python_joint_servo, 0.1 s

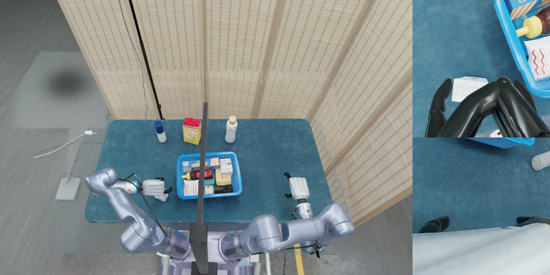R joints 13 -64 -13 -95 -83 98 -5, 309 -398 195, 42 43 -80, 88 4 48, 91, tips -17 76 135, -24 152 141, -29 79 91, -40 82 72, -55 80 61. L joints -52 -71 39 -63 119 99 37, 311 241 146, 39 -10 -91, -24 -97 0, 87, tips 20 77 134, 33 150 139, 32 78 86, 43 81 68, 57 78 58. Camera -175 -21 1325, 56 3 -83, 3 -100 -1
right.servo_j([0.227, -1.119, -0.232, -1.663, -1.440, 1.707, -0.088])
right.gripper.move(0.091)
right.move_thumb(-0.017, 0.076, 0.135)
right.move_index(-0.024, 0.152, 0.141)
right.move_middle(-0.029, 0.079, 0.091)
right.move_ring(-0.040, 0.082, 0.072)
right.move_little(-0.055, 0.080, 0.061)
left.servo_j([-0.916, -1.238, 0.683, -1.094, 2.069, 1.721, 0.646])
left.gripper.move(0.087)
left.move_thumb(0.020, 0.077, 0.134)
left.move_index(0.033, 0.150, 0.139)
left.move_middle(0.032, 0.078, 0.086)
left.move_ring(0.043, 0.081, 0.068)
left.move_little(0.057, 0.078, 0.058)

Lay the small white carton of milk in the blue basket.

right.gripper.move(0.096)
right.move_index(-0.024, 0.151, 0.141)
left.servo_j([-0.826, -1.262, 0.670, -1.049, 2.091, 1.759, 0.767])
left.gripper.move(0.094)
left.move_thumb(0.020, 0.078, 0.134)
left.move_index(0.033, 0.149, 0.139)
